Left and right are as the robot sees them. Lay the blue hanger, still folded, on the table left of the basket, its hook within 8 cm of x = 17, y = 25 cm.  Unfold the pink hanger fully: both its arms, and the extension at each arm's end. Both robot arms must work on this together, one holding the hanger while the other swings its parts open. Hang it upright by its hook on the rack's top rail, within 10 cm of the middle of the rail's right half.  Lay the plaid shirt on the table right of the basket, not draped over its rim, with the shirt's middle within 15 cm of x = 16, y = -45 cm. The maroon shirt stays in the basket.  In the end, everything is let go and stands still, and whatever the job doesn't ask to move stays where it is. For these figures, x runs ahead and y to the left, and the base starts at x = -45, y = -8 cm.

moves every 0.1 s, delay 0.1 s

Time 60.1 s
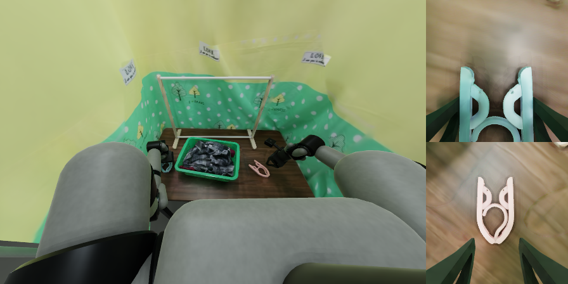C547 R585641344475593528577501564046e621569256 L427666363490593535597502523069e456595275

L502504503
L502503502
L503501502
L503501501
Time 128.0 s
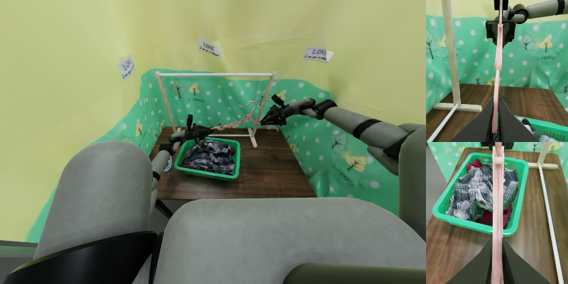C546 R559592371415553494493500600010e606545285 L500599368598484509509500400004e441590274

R499502499e498497502 L503499497501502497500
R499501500e498497502 L502499497
L503499497
L503499497
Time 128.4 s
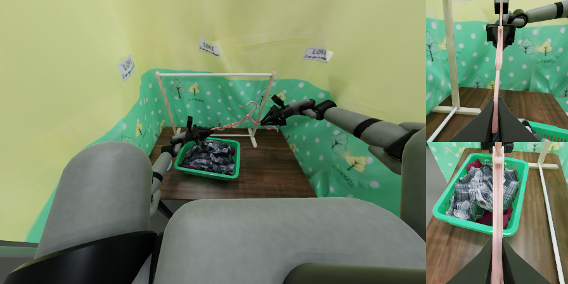C546 R559592371415552494493500600010e606544285 L500600368598481509509499400004e443591274

R499502499 L503500497
R499502500 L503500497
R499502500 L502500497
R499502500 L502499497
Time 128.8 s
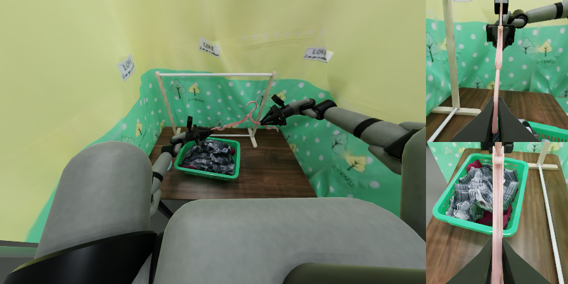C546 R559592371415552494493500600010e605544285 L500600368598480509509500400004e443591274

R499502500 L502499497501502499519
R499502500 L503499497501502499519
R502502500 L502500497500501500511
R507503500 L500501498
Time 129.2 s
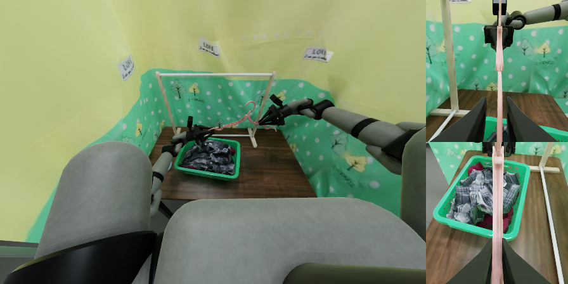C546 R557591371415552493491499600010e605545286 L501599367598480508508500400021e443592275

R505502501
R504502501 L499504500
R503501500 L499503500
R503501500 L499503500
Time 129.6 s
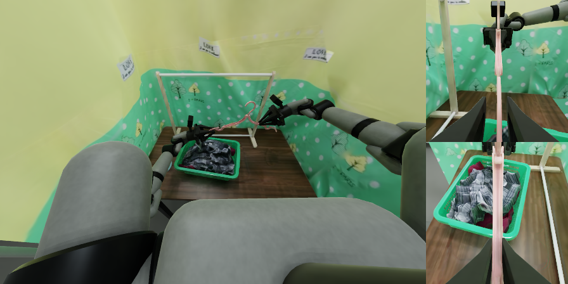C546 R558592371415552493491500600010e605545286 L501598367598479507507501400021e443592275

R502501501 L500502500
hold
hold
hold
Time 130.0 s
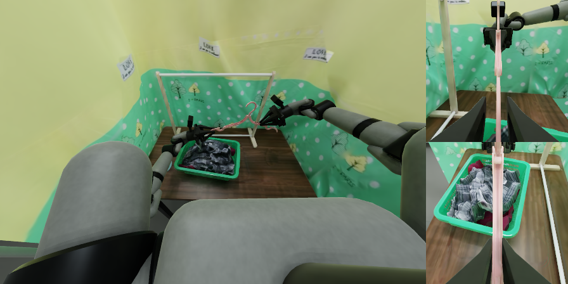C546 R559592371415552493492500600010e605544285 L501599367598480507507501400021e443592274

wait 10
R500495500 L485500501501497498500
R499489500 L469499501501493495504
R499487500 L464498502502492495504
R500479503499504499492 L472485505503489494513
R501473505497509498492 L478470509503486492511
